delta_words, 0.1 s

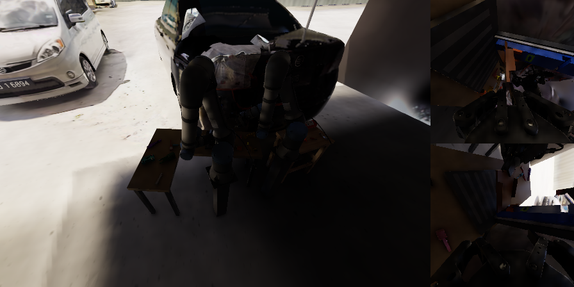R 120 802 1020, -73 64 24, -59 -76 27, 87. L 26 826 891, 74 27 61, 1 -92 40, 10. Camera 1448, 0 71 70, 100 0 0

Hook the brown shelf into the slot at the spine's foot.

R right 0 tipaway 0 open 1 L left 1 down 2 tipaway 1 close 10
